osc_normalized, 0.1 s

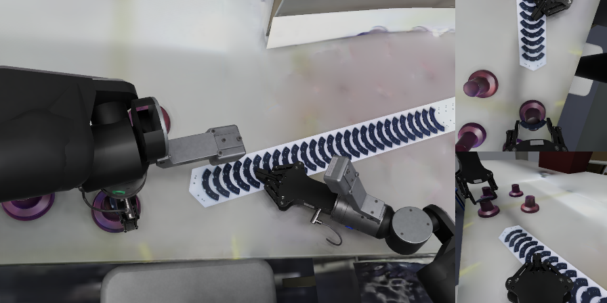R 328 -53 11, 48 77 -42, 85 -53 1, 0. L 280 189 63, 0 0 -100, -97 -25 0, 61. Camera 142 192 706, 30 -25 -92, -8 -97 24

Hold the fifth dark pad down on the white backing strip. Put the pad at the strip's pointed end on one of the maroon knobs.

[0.000, 0.000, 0.000, 0.000, 0.000, 0.000, 1.00, 0.003, -0.001, 0.000, 0.000, 0.000, 0.000, -0.53]
